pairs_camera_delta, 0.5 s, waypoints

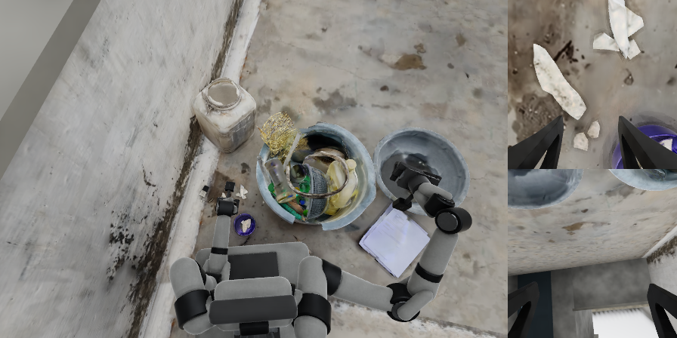R 516 2 941, 19 -47 86, -93 -36 1, 89. L -110 173 1364, 10 9 99, 99 13 -11, 46. Camera 1404, -1 -36 -93

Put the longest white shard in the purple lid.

R: position x=+0 y=+0 z=+0 grip=+1 | L: position x=-36 y=-36 z=+22 rotation rx=-3.7 ry=-7.7 rz=-15.0 grip=+7
